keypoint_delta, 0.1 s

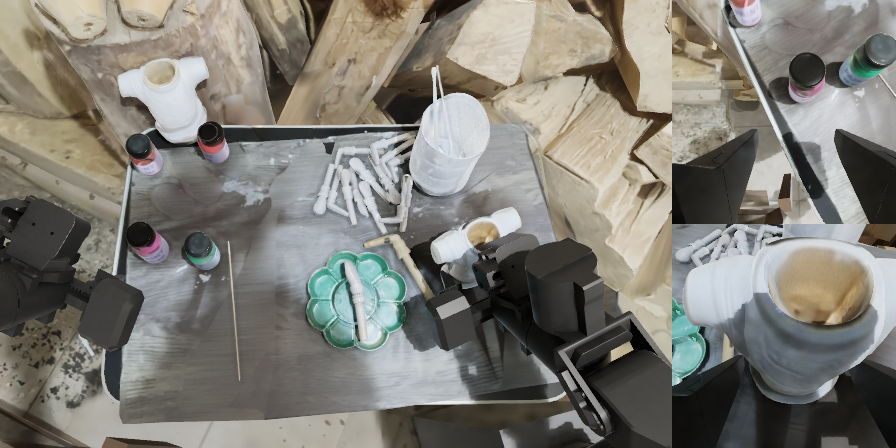R 177 629 159, -28 72 64, 92 0 40, 76. L -265 583 140, 18 90 40, 90 1 -43, 56. Camera 671, 1 95 32, 100 -1 0

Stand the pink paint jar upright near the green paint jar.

R503494494502497504494498501 L505507509505500495500500503
